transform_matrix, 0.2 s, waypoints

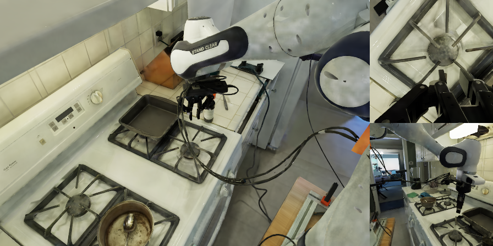R 538 -121 168, -9 12 -99, 60 80 4, 26. Camera 158 390 781, 45 -54 -71, -76 -64 1
matrix: -0.794 0.602 -0.089 0.538 0.592 0.798 0.115 -0.121 0.140 0.039 -0.989 0.168; gripper: 0.026

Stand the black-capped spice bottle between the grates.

matrix: -0.818 0.573 -0.051 0.560 0.572 0.820 0.039 -0.212 0.064 0.002 -0.998 0.159; gripper: 0.050
